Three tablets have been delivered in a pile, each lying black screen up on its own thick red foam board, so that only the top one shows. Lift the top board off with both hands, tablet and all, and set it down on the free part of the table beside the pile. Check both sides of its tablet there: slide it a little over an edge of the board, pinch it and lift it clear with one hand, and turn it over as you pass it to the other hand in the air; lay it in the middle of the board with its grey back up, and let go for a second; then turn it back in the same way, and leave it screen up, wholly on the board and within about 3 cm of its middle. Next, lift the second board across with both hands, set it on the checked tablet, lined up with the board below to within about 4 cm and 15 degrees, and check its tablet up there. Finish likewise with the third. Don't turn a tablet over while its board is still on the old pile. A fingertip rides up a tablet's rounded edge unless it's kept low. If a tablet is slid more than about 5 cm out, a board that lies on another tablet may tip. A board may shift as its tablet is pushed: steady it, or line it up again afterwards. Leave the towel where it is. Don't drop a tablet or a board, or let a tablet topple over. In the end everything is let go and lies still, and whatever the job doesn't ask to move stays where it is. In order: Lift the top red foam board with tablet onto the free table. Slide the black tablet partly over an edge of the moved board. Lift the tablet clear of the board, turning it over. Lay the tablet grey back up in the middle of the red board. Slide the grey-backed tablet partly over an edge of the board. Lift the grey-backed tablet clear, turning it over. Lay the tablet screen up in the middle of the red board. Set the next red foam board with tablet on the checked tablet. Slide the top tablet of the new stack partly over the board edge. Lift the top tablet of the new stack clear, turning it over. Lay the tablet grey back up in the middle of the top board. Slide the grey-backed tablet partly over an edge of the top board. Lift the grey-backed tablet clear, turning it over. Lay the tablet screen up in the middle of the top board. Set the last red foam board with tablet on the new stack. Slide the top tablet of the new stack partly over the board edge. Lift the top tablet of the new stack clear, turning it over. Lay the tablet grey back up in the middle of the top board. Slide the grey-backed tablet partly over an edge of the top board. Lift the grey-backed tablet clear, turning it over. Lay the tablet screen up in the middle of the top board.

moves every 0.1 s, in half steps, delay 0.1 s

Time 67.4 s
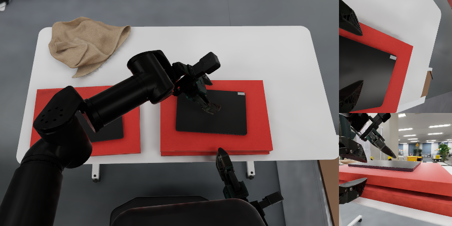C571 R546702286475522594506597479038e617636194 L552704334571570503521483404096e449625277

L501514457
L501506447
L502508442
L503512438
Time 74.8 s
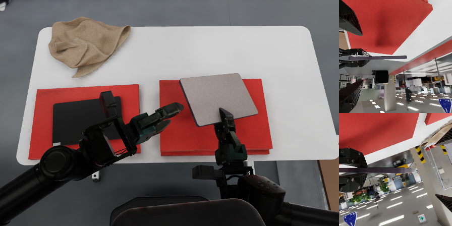C571 R545677314490511599535407514010e619636222 L516665308581537546535407513094e396639226

L542518522498504498460
L557526528498506498460
L555524529498506498460
L546520525498504500460
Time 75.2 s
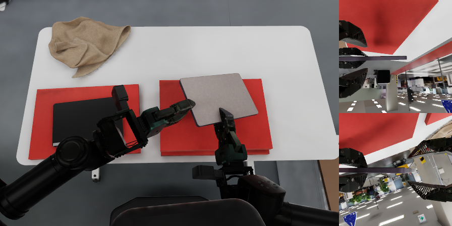C571 R545677314490511599535407514010e619636222 L526669314583537543534407514039e403644232

L527512512498502500461
L513504501500502500474
L503502497500502500488
L502502498500502500491
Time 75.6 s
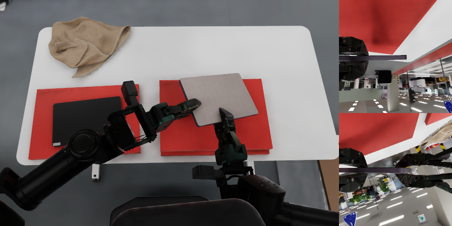C571 R545677314490511599535407514010e619636222 L529671316583537542535407514010e407646235

L502502498500500500491
L502502498500500500491
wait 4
R498500498500500500529
R500500498500500500529
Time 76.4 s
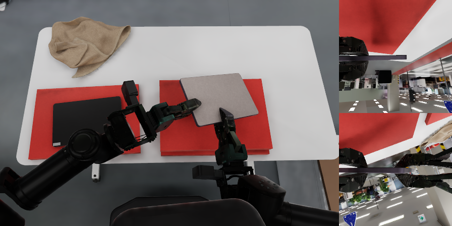C571 R545677314490511599535407513011e619636222 L529671316583537542535407513010e407646235

R499500496498500500524
R499506494496500501510 L500494502
R504508479 L501490504
R507508466 L500492502
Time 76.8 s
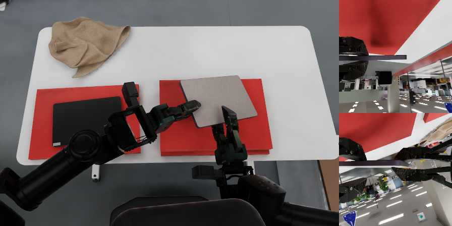C571 R545675313490509599536407512037e620636221 L529672315583538541536408514010e407646235

R508508443 L499494504
R509510428496500501500 L499496504500502498491
R510516426491502516500 L498512502501510496491
R512522432488504529500 L497526503503518493491
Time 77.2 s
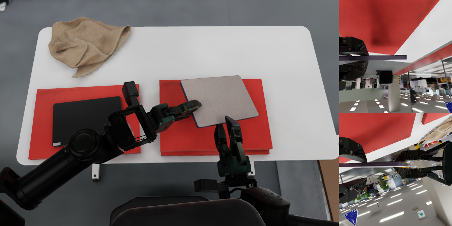C571 R546674302490509599541410512037e622633216 L530672315585536539534407512010e408645237

R516526443485508544500 L491548504503528493491
R519532447483508555500 L489560505502534491491
R524534452484508557500 L490556510502528491491
R524536452482508557500 L494546510501522494491
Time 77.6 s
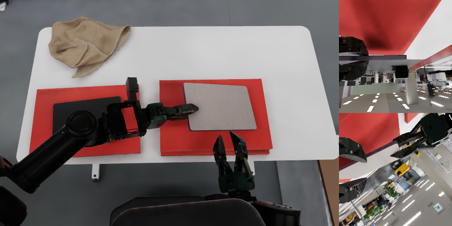C571 R548676292491513599574434515037e627627210 L528682315593530520530405503010e410642245

R522536452482510557500 L499534506499512496491
R522536452482510559500e508482470 L501526504
R520536453482508557500e503488469 L504516499
R520536453483508553500 L503512495
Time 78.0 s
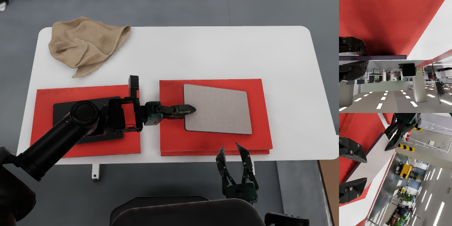C571 R551679284490518598596475515037e629623206 L527688316595528516528404501010e413642250

R517530464488506537500 L503506495
R511526473489502523500 L501504496
R505518485492500510500 L501504496
R502514489 L503504495
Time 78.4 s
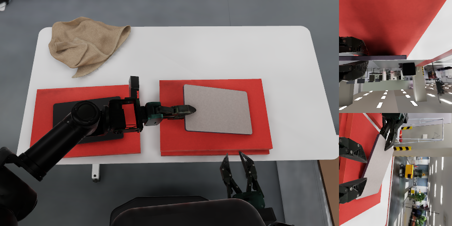C571 R553681280488520597599496513037e629622203 L527688316595528516528404501010e414642250

R502514491 L503504495
R502512491 L501504496
R501512494 L501504496
R501512494 L501504496
R501510494 L501504496
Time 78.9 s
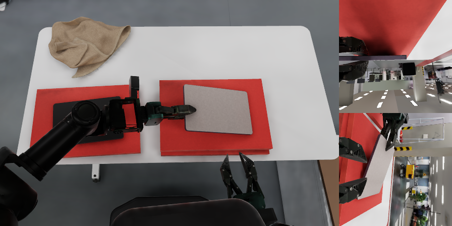C571 R554682280488521597599496513037e629622203 L527688316595528516528404501010e414642250

R501506496 L501504496
L501504496
L501502496
L499502496
L499502496
R500502500499502506500 L502506498501502504540
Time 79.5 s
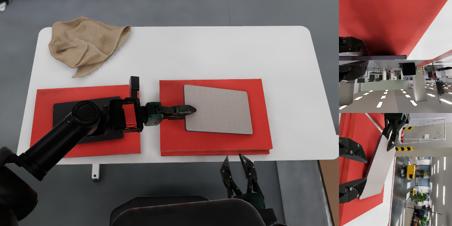C571 R554683279488522597599496513037e629622203 L528688316595528516528404501010e414642250

R500504500499502513500 L504508499500502510540
R498510500495504526500 L509508504502500518540
R498516500493506534500 L512504510503498524540
R498518498492506539500 L514506509502498528540
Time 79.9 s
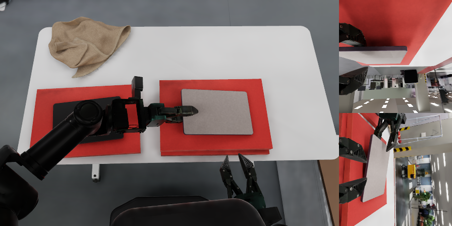C571 R554684279487523596599509511037e628624202 L529692314591538514538408501050e415642251

R498518498491506541500 L516508509502500528540
R498518498491508543500 L512506510502500526526
R498516500491508543500 L508504510501500524514
R496516501491508543500 L494502510501498516505
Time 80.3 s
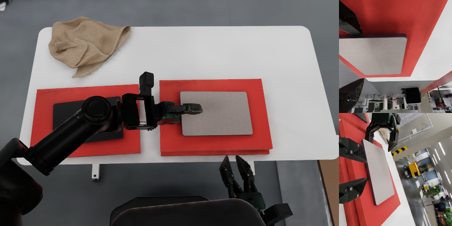C571 R553689279484526595590543504037e624628200 L531696315580559513559419501094e417641253

R498514500493508542500 L486498509504498507500
R496516501493508542500 L473494510
R496516501493506542500 L465492510
R494514501493506542500 L468476511502500500500
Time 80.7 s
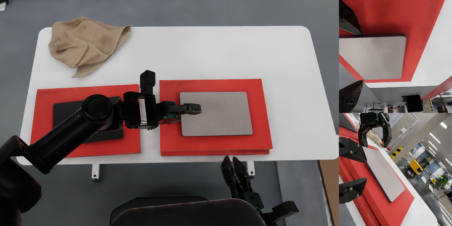C571 R553693279480526595573569496037e622632199 L528696314578561514562422500095e416640254

R496514501491508543500e494506493 L474462514504502501500
R492510502491508545500e496502491 L495468526517514504500
R496510501491508543500 L514478534528524506500
R496508501493508542500 L536494545539534508500
